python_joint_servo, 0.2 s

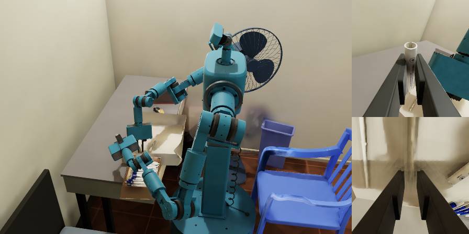R joints 150 -102 15 61 64 -79 -43, 443 16 19, -7 29 -96, -94 -33 -3, 15. L joints -102 -64 142 -109 -48 15 7, 531 114 177, 49 -86 -14, -82 -51 27, 9. Camera 36 1492 1290, 11 -82 -56, -99 -13 0
right.servo_j([2.610, -1.780, 0.262, 1.063, 1.115, -1.376, -0.746])
right.gripper.move(0.015)
left.servo_j([-1.784, -1.120, 2.471, -1.908, -0.845, 0.258, 0.120])
left.gripper.move(0.009)

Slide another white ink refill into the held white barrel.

right.servo_j([2.610, -1.783, 0.261, 1.056, 1.117, -1.373, -0.751])
right.gripper.move(0.014)
left.gripper.move(0.000)
